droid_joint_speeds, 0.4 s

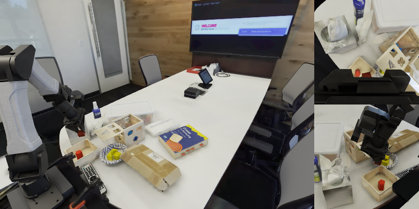R joints 49 105 55 -19 14 6, 248 230 166, 41 11 -91, 62 -76 19, 28. Camera -10 -493 640, 70 56 -45, 62 -79 -2

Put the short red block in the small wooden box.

[0.02, 0.26, -0.09, 0.13, 0.00, 0.01, 0.87]
